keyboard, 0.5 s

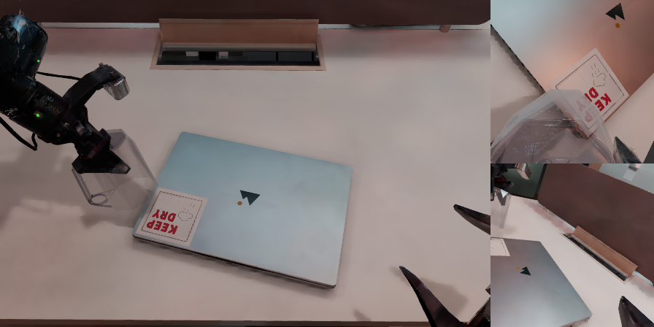R 208 407 205, -67 -1 74, 68 -40 61, 87. L -194 472 380, 56 83 5, 54 -32 -78, 74. Camera 603, 0 79 61, 100 0 0

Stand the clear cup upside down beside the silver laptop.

R> d16 f3 s4 k11 e10 j6 L> a34 f19 w22 i13 e11 j10 x21
